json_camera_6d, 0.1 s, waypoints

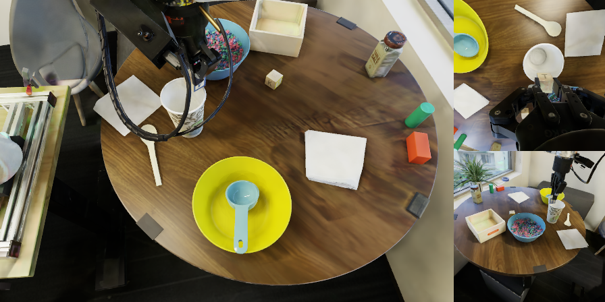R -64 -142 527, -1 43 90, -68 -66 31, 29. Camera 563, 0 -46 -89
{"arm": {"position": [-0.064, -0.142, 0.527], "rotation": [-0.733, 0.608, -0.304, -0.680, -0.664, 0.311], "gripper": 0.029}}

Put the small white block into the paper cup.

{"arm": {"position": [-0.079, -0.132, 0.512], "rotation": [-0.712, 0.627, -0.317, -0.702, -0.635, 0.322], "gripper": 0.000}}
